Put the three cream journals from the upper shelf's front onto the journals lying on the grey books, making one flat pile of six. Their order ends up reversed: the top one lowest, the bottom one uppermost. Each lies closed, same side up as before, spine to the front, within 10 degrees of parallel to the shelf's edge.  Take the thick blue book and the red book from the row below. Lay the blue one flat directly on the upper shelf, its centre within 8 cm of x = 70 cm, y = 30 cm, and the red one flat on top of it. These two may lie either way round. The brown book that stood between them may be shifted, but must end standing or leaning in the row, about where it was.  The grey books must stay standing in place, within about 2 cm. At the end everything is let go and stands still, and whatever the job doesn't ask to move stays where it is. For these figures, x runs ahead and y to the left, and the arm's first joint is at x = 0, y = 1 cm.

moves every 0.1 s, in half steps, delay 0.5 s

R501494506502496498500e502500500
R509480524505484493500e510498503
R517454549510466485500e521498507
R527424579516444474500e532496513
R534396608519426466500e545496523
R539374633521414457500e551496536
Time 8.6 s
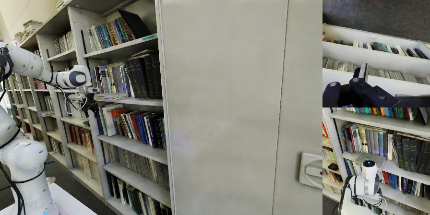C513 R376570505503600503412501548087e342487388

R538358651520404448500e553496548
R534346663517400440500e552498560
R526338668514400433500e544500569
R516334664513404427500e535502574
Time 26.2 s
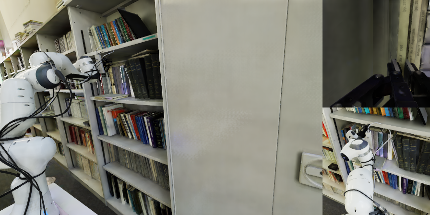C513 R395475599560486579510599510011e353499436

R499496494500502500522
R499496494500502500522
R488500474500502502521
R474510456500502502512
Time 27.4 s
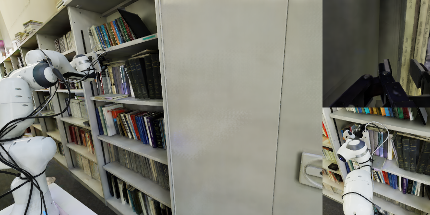C513 R389472594559485579511599510032e352496430

R475682381468500524500
R477684385468500524500
R478676390471500520500
R479668394473500518500
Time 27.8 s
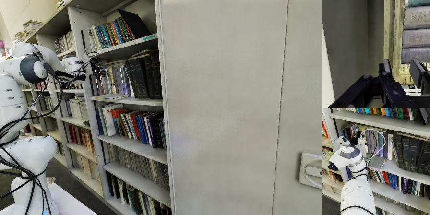C513 R380480579559494580504600504032e352490414

R482652404478500515500
R483640412482502511500
R488602433489502508500
R491570450493502507500
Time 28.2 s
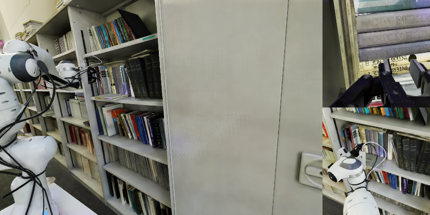C513 R376501567558511581493599491032e354487401

R493544463497504506500
R495532469499504506500
R496530473501504506500
R496530473499504506500
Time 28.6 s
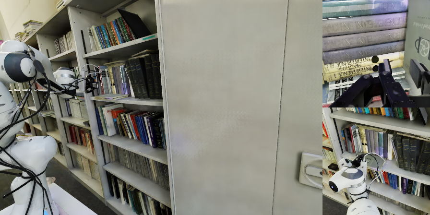C513 R374519558556523580488597481032e355487394

R497526477
R498518484
R501508490
R503502496
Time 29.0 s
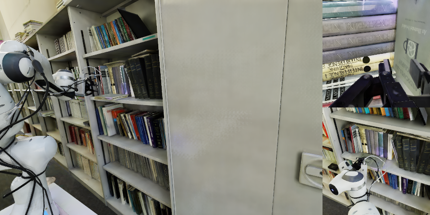C513 R373523555556524579487597479032e356487392

hold
R501498504
R499498506
R499500506
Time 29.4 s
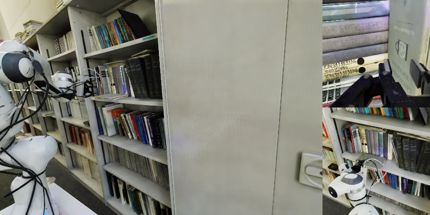C513 R373526552557526578485597479032e357487390

R499500506
R504520503514502488500
R506540499527504480500
R507556497534504473500
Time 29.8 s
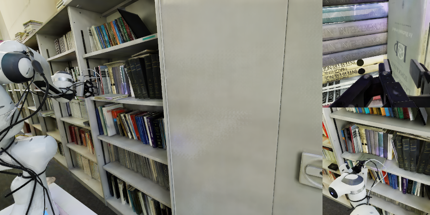C513 R373527552557526578484597479032e357487390

R504568499532504474500
R502558502525502481500
R501548508516500486500
R504532515509498491500
R509524520507498493500
R514514526505498495500
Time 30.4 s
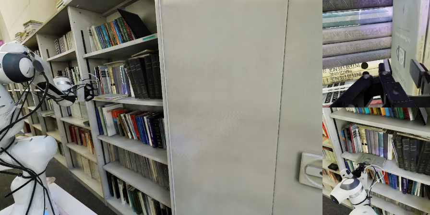C513 R375531551561512579493599491032e356487391

R520510531
R525506538
R528502545
R529500551
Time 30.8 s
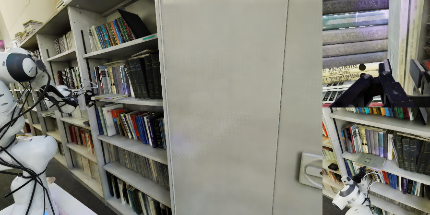C513 R375539551562502578498600499032e354487396

R528504555500498498500
R528506559498500500500
R529508561498502500500
R533510564
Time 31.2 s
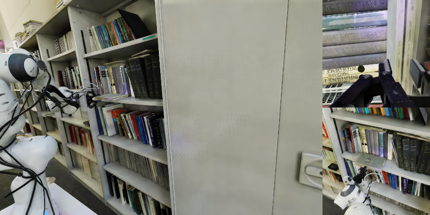C513 R377540553563500578499600500032e354487399

R535510566498504500500
R532512557
R527514547
R511510524
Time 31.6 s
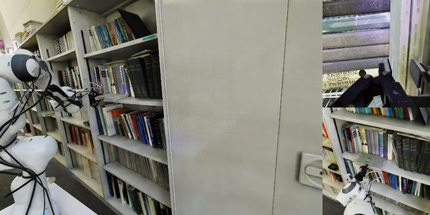C513 R381540557564499577500600501032e353487403

R499506504
R499506504
R499506504
R499504504
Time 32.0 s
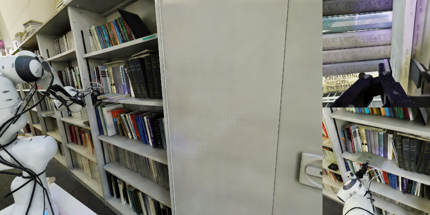C513 R383539562566498575501600502032e352488408

R499504504
R499504504
R499504504
R501504504
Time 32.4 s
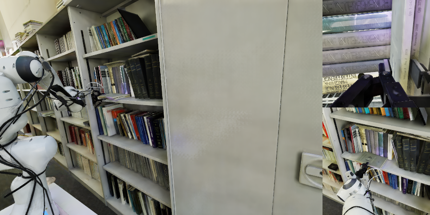C513 R383540562566498575501600502032e352488409

R503504505
R503502505
R501502504
R499500504
R499498504
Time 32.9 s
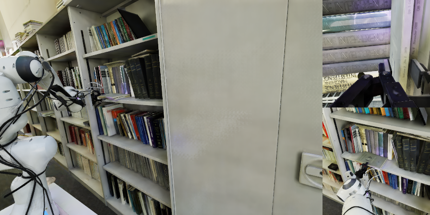C513 R383540562566498575500600502032e352488409

R499498504
hold
hold
hold
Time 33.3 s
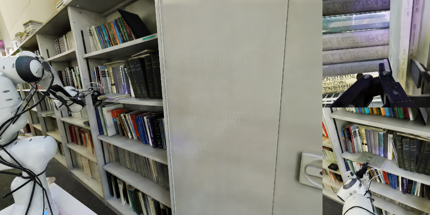C513 R383540562566499575500600501032e352488409

hold
R500502500500500502467
R500500500500500502467
R502498500500500500471
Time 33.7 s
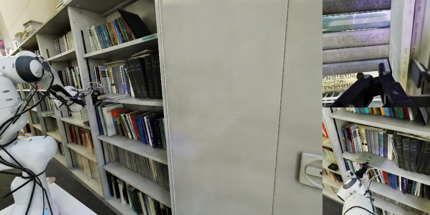C513 R383540562566499575501600501032e352488409

R502496500500500500481
R493466493500500498490
R486438486500500498490
R477404480503500496490
R469372475507498495490
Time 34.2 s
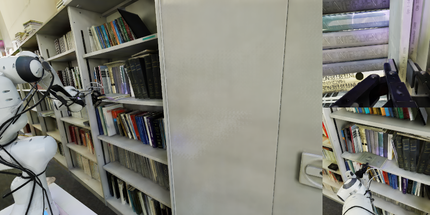C513 R383540563566500576500600500015e352488409

R464348472511496492490
R464338472514494490490
R463334474514494488490
R463334476514494488490
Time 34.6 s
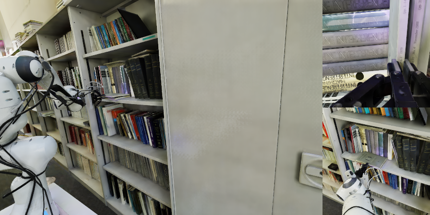C513 R382538563566501575500600499010e352488408

R463334480514494488490
R462334482514494488490
R465336489514494488490
R468338495514494490490
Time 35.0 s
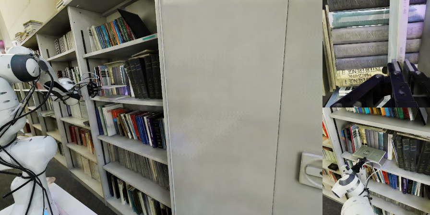C513 R378520561565495576504600503010e353487402

R482354513512496490490
R494366529511498492490
R515396559509498493490
R534422584507500495490
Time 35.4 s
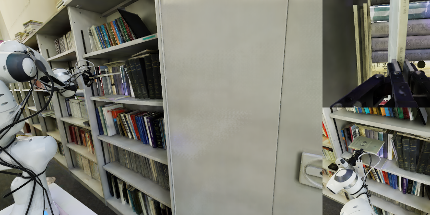C513 R373497560562487577509599509010e354487396

R555452607
R565470621
R570480626
R572480628
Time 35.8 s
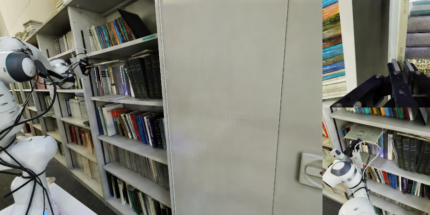C513 R371477561559480578513598515010e354487397

R565478619506500499490
R556476610506498499490
R545474592509498497490
R537474578509498497490
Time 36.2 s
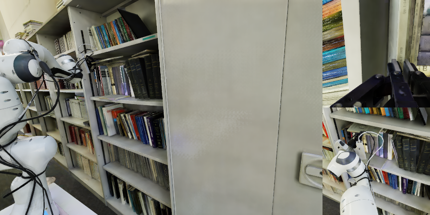C513 R379472574559480578514598515010e352488408

R531478565507500497490
R530482559506500499490
R520484543
R514486528
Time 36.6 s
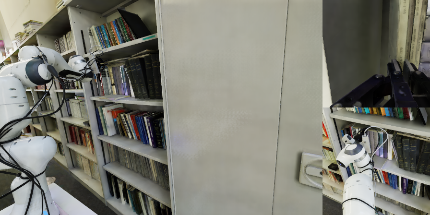C513 R390473589559481578514598514010e352493425

R508486517
R505486509
R503486505
R504486503
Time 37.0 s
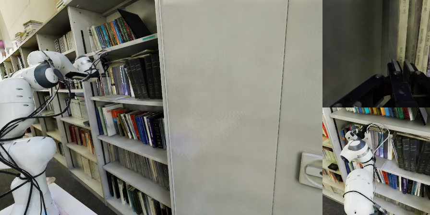C513 R394472597559479578514598515010e352498435

R504486501
R504488501
R502490500
R500494498
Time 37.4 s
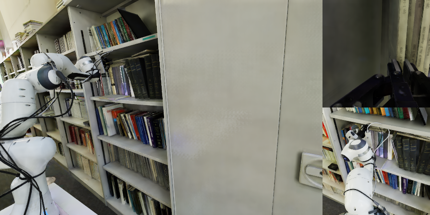C513 R395472600559479578514598516010e353500438

hold
hold
hold
hold
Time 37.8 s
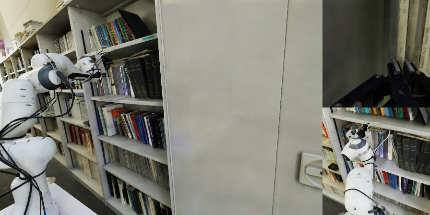C513 R396471600559478578515598516010e353501439

R498502498500500500522
R498502498500500500522
R485506478500500500522
R472516459498500500513
R453534432493500505500
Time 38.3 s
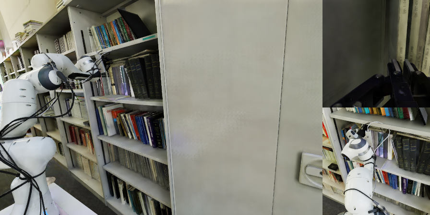C513 R396470600559477578515597517010e353501439

R441542404493502509500
R433562379485502516500
R432584360479502519500
R438616359472504522500
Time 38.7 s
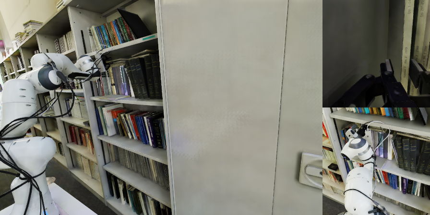C513 R395469600559477578516597518030e352500438

R448642363468506526500
R460670377464506525500
R470686390464506525500
R480694402464508523500
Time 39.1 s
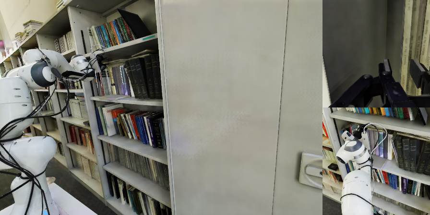C513 R388470592559480578512598516033e351495429

R483694409465508521500
R483686412467508519500
R482674416469508518500
R482654418474506512500
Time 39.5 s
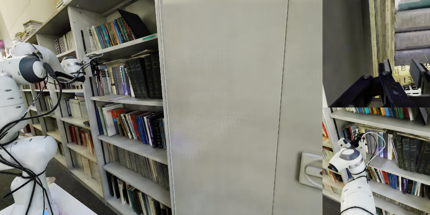C513 R381485578561496579500600505033e352489413

R481638422480504509500
R483596435487504504500
R488562448491504503500
R488534458
